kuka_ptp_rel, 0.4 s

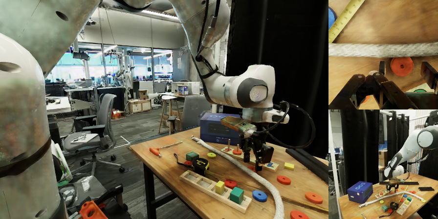R joints 1 35 -11 -110 10 145 14, 616 -105 30, -1 1 -100, 51 86 0, 53. Camera 34 -300 355, 64 74 -21, 75 -66 -3

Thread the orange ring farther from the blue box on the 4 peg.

PTP_REL {A1 -0.18, A2 0.53, A3 0.26, A4 -0.27, A5 0.06, A6 0.82, A7 -0.04}
GRIP(52.0)
